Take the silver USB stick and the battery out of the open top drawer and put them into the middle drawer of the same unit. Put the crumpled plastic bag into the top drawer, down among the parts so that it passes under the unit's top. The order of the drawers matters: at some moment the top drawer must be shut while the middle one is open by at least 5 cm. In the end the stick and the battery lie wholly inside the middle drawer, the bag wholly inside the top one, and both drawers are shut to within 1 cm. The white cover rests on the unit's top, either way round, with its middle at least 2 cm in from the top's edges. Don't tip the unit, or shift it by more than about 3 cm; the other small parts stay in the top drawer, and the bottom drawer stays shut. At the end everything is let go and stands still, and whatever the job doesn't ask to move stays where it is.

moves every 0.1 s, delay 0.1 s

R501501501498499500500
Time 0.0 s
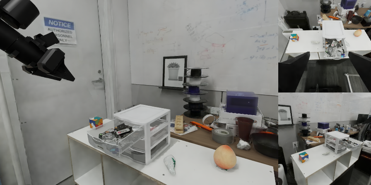C511 R446510366549566556577497436087

R505506504494497500500
R510512508489493500500
R514518511483489500500
R518524512479486501500
R520530513477482502500
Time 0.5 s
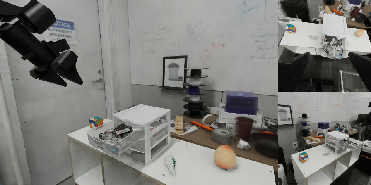C511 R451517370542578546585485450087

R520536513477480504500
R520540512477478506500
R519542510478477507500
R517543507480477508500
R514543505483478509500
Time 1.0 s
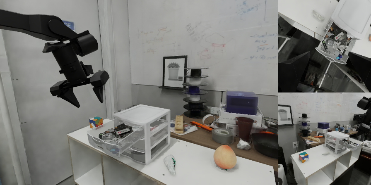C511 R460535375521594526598482489087

R512539503486480509500
R509533501489483508500
R506525500492487507500
R503515500496492504500
R501506499498497502500
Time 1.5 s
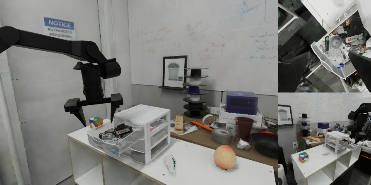C511 R464552375502600509598496520087

hold
hold
hold
hold
hold
R500506501500500500460
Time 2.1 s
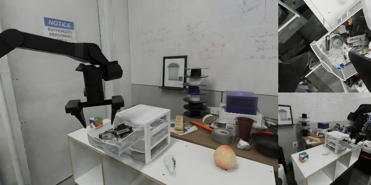C511 R464553375501600508598498522087

R499512502500499500460
R499515502500499500460
R500512501500499499472
R500512502501499500494
R500513502
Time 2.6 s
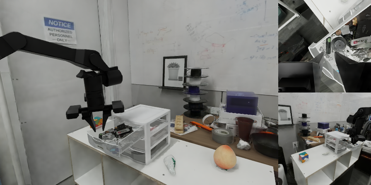C511 R464559376501600508597498523023

R500514502500499500500
R499515501
R500511501
R500510501
R500510501
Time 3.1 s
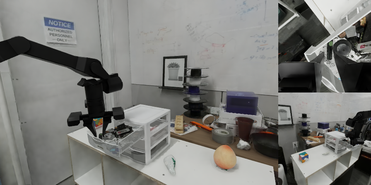C511 R464565377500600509597498524021

R500510501
R501507500
R500503500500499500488
R500503499499499500488
R499503500
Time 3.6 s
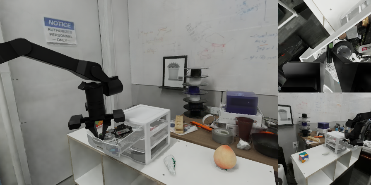C511 R464567377501600509597497524013

R499502500
R499502499
R499502500
R500490501500501501500
R502477502501501500500
R505475506506507500500
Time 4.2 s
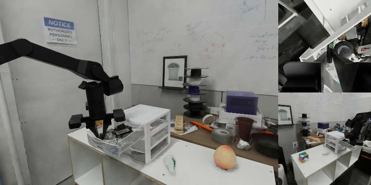C511 R464565377501600508597497524012

R507480508511512501500
R510484510513515501500
R511484512513514501500
R511484513513514501500
R511484513513515501500
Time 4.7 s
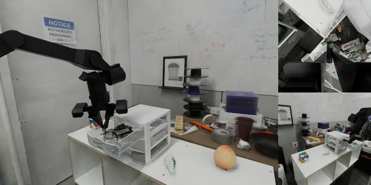C511 R469556383503596528600497500012

R511484513512516500500
R511485513510516499500
R511485513509516498500
R511485513508517498500
R511486513508518498500
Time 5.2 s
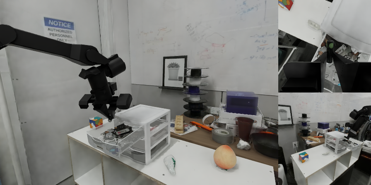C511 R474550388513591540597498474012

R511485514508518497500
R512485514508518497500
R511486514508517498500
R507490508505510499500
R503495502502504499500
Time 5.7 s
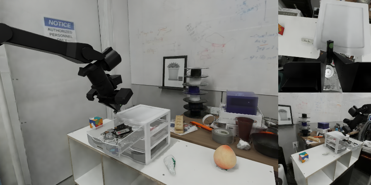C511 R479543396530584545584500445012

hold
hold
R500498500
R500498500
hold
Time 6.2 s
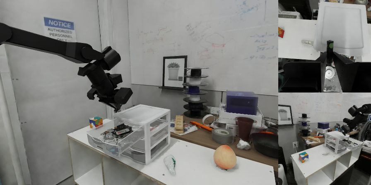C511 R479544395530584545584500446012

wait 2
R504500505500502500500
R508501509500505500500
R511503510500506500500
R511503510500506500500
R510502511500506500500
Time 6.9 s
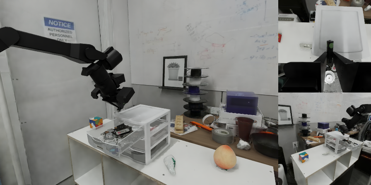C511 R482544399533584544580499441012

R509505510500506501500
R509507509500505501500
R509509509500504500500
R509510509500505500500
R505506506500503500500
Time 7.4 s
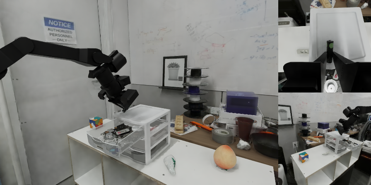C511 R487547404536584540575499434012

R502505502
R501506500
R501505500500500500512
R500502500500500500512
R500501500500500500509
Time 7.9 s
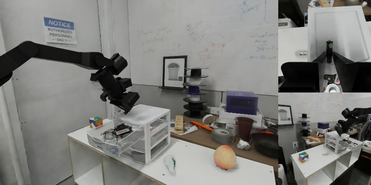C511 R488549405538584540573499432026

hold
hold
hold
hold
R496492494500501501500
R491482488499503501500
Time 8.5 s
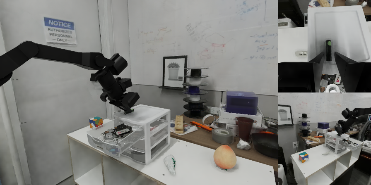C511 R487549404537584539573499432024

R488476478499509501500
R488476472499514501500
R492488482499510501500
R498497493500504501500
hold
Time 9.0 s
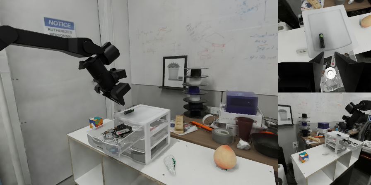C511 R483539396542585533563499422024

hold
hold
hold
R499505497
R497516492499504502500
R494529484497508504500
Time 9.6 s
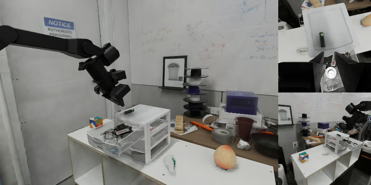C511 R483541395541585533563500422024

R490538477496510505500
R488540474497511505500
R488535476498510505500
R492521483498506503500
R496509492
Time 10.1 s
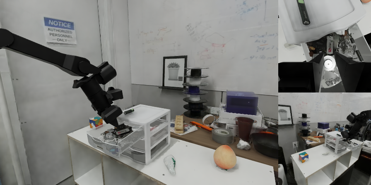C511 R478558384538590522549500413024

hold
hold
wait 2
R501501500499500503500
R501503501497500506500
R502504501496500507500
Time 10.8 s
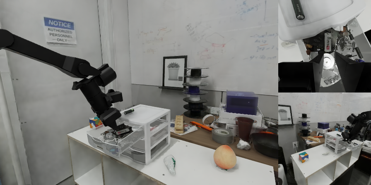C511 R478559383535592519548500412024

R501505501496500508500
R500503500497500505500
R500503500497500505500
R501504501497500506500
R501504501496500507500
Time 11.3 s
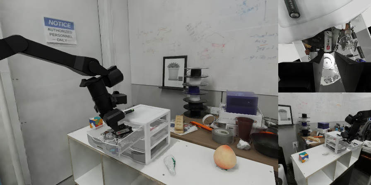C511 R478561383526595514548500412024

R501505501496500508500
R500503501498500505500
R500503500
R500504501
R501504501
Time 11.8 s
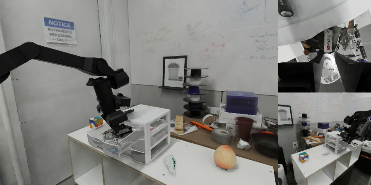C511 R478563383518598510548500412024

R500503501
R500504500
R500504500
R500504500
R500502501
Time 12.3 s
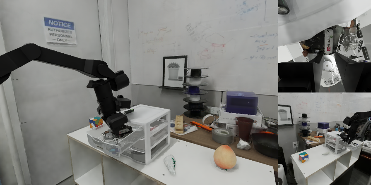C511 R478565383518598510548500412024

R500502500
hold
R501501498
R502501497
R502501497
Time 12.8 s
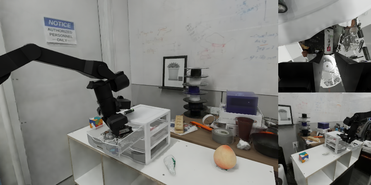C511 R478566383518598510548500412024

R502500497
R502500497
R502500497
R503500497
R504500498
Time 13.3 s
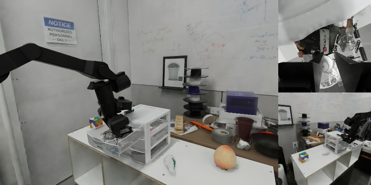C511 R479566381518598510548500412024

R502501499
R501500500
R502501499
R501499500500498499500
R501496500501497498500
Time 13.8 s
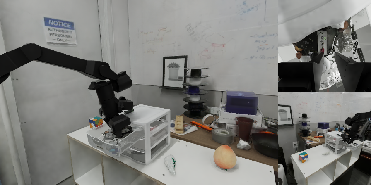C511 R481566380519598510548500412024

R500496500502496498500
R500495502502496497500
R500496502502497497500
R500497501
R501497502504493495500
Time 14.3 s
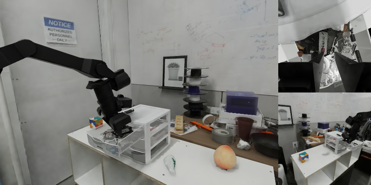C511 R481564381522597514552500415024

R501497503506488491500
R502498503507486489500
R502497504507486489500
R501498502504491493500
R501499501502497498500
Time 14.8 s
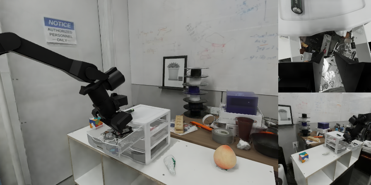C511 R482562382532590529568499427024

hold
hold
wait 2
R498500501498500502500
R496502502496500504500
R496502501494500506500
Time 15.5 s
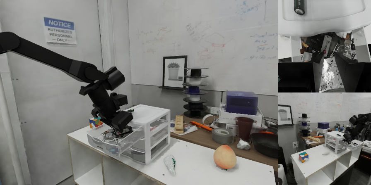C511 R481562383529591528569500428024

R497502501495500505500
R497502501495500505500
R496502502495500506500
R496502502494500506500
R496502501495500505500
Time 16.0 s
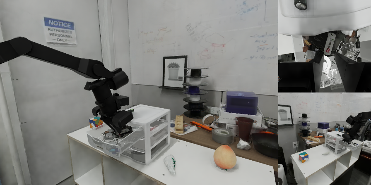C511 R479563383521596520569500428024

R498503500497500503500
R500504500
R501505500
R500505501
R500503500
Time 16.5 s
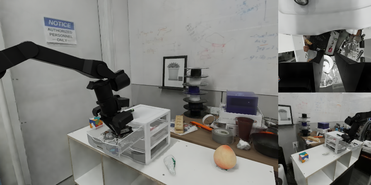C511 R479565384518597517569500428024

R501504499
R500504499
R500504500
R500503500
R500502500
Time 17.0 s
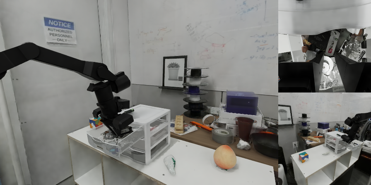C511 R479566384518597517569500428024

hold
R500502499
R501502498
R502501496
R503500495
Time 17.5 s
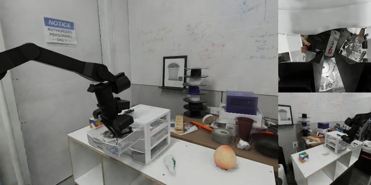C511 R479567383518597516569500428024

R502500496
R502499497
R503500497
R504499496
R503499497
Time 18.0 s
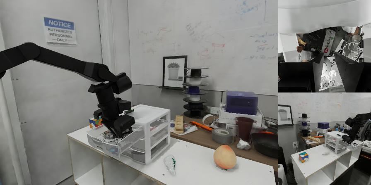C511 R480567382518597516569500428024

R502500498
R502499498
R501498499501500498500
R501497500502500497500
R501495501503500497500
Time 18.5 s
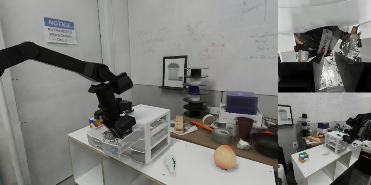C511 R481567381519597517569500428024

R501495502503500497500
R500496502503500497500
R500496501502500497500
R501497502504500495500
R503497502507500493500
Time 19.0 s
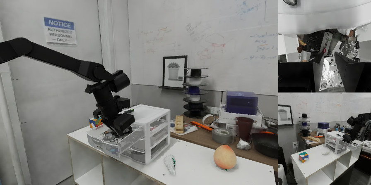C511 R481565382524595522569499428024

R503496504508500492500
R502498502505500495500
R501498501502500497500
hold
hold
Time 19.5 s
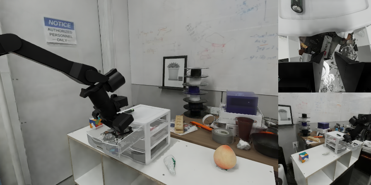C511 R482564383532590530569499428024

hold
hold
R498500501499500502500
R497499501498500504500
R495499501496500504500
R495501500496500504500
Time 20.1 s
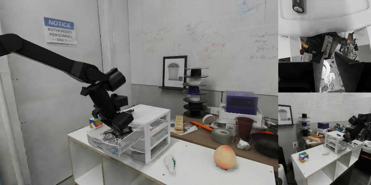C511 R481563383529592527569500428024

R495501501496500504500
R496500500496500504500
R496500501496500504500
R496502500497500503500
R497504500
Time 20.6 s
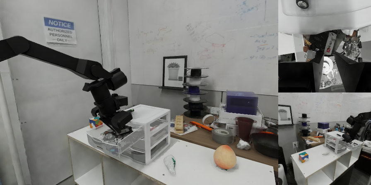C511 R479563383523595522569500428024

R498505500498500502500
R498505500498500502500
R498503500
R499503500
R500504500
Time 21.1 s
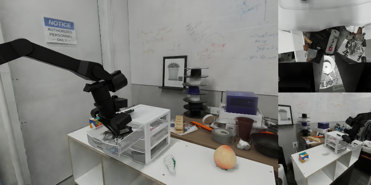C511 R478565383521596519569500428024

R500504500
R500505500
R500504500
R500503500
R500504500
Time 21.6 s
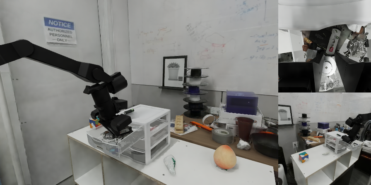C511 R478567384521596520569500428024

R500504500
R500503500
hold
hold
hold
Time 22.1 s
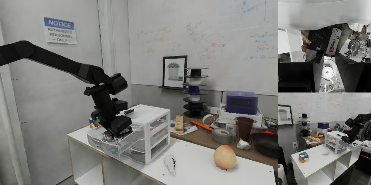C511 R478568384521596520569500428024

R501500500
R502499500
R503498501
R503499501
R503500499
